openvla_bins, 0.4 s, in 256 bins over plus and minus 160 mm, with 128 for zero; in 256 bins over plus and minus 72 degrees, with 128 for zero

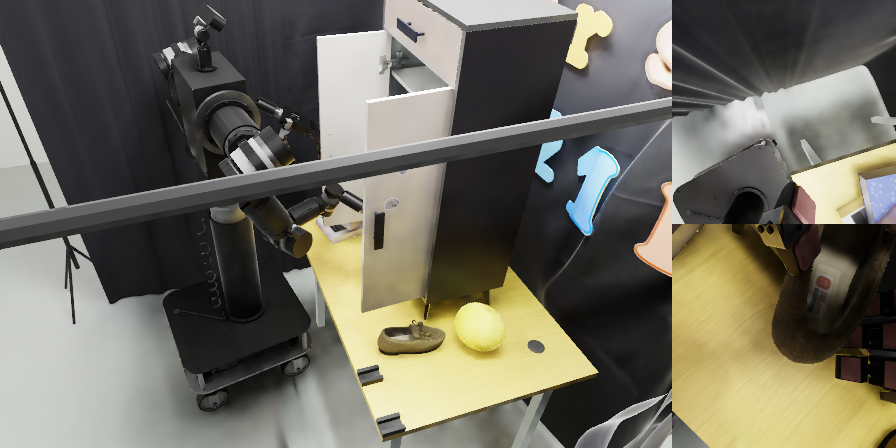R 218 56 2017, 70 5 72, 20 94 -26, 59, tips -32 91 156, -8 162 187, -26 176 155, -26 191 125. L -200 -356 2405, 25 93 -26, -49 -11 -86, 117, tips -34 -92 163, 55 -219 212, 49 -245 186, 47 -261 153. Base. Camera 1475, 0 -79 -62

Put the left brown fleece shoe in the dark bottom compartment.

127 125 129 128 129 128 194 130 127 132 140 145 143 152 155 149 152 157 149 128 128 128 128 128 128 245 128 128 128 128 128 128 128 128 128 128 128 128 128 128 128
